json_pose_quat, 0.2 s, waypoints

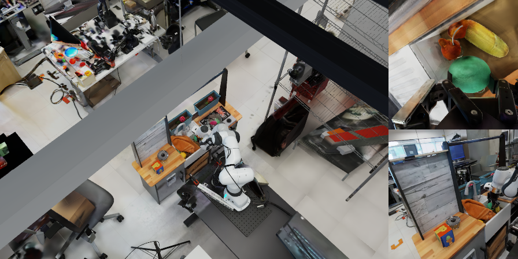R 664 -200 130, 32 -5 -95, -84 45 -31, 59. Camera -612 942 3153, 39 -34 -86, -64 -76 1
{"arm": {"position": [0.664, -0.200, 0.130], "rotation": [0.125, -0.512, 0.843, -0.107], "gripper": 0.059}}

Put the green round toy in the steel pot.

{"arm": {"position": [0.646, -0.199, 0.173], "rotation": [0.122, -0.508, 0.847, -0.101], "gripper": 0.019}}
